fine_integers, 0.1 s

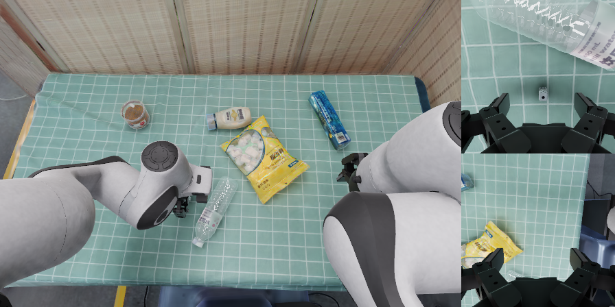R 330 -248 310, 1 0 -100, -100 2 -1, 85. L 425 111 39, 0 0 -100, -99 12 0, 82. Camera 224 -23 860, 37 0 -93, -5 -100 -2
33020,-24842,30966,-21924,22353,-161,8496,42499,11061,3869,-20772,23539,13,8172

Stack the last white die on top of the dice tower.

33021,-24840,30967,-21925,22352,-162,8497,42773,12822,7246,-21378,23091,60,8500
